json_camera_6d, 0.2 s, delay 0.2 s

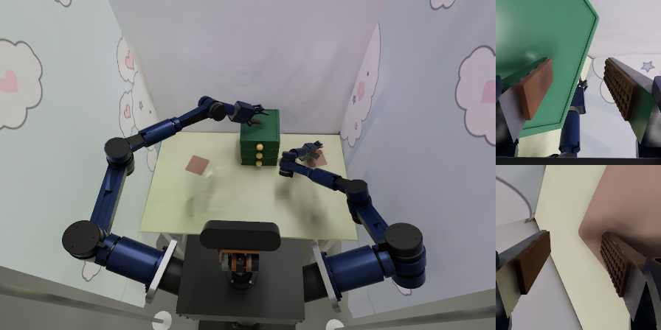R 372 -79 1509, 59 -10 80, -47 77 44, 46. L 67 -218 1308, 69 3 73, 56 -66 -50, 46. Camera 1282, -1 -52 -85
{"right": {"position": [0.372, -0.079, 1.509], "rotation": [0.662, 0.635, -0.399, -0.469, 0.766, 0.440], "gripper": 0.046}, "left": {"position": [0.067, -0.218, 1.308], "rotation": [-0.461, -0.753, 0.469, 0.561, -0.657, -0.503], "gripper": 0.046}}

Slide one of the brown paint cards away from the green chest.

{"right": {"position": [0.371, -0.063, 1.499], "rotation": [0.634, 0.654, -0.412, -0.482, 0.752, 0.450], "gripper": 0.045}, "left": {"position": [0.069, -0.215, 1.307], "rotation": [-0.456, -0.756, 0.470, 0.563, -0.654, -0.505], "gripper": 0.045}}
